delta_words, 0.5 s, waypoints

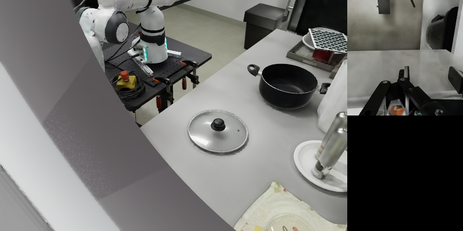R -232 1044 851, 9 99 -8, 74 -12 -66, 58. Camera 783, 0 67 75, 100 0 0

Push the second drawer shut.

R left 22 up 1 near 31 tipnear 2 cw 2 tipleft 10 close 1
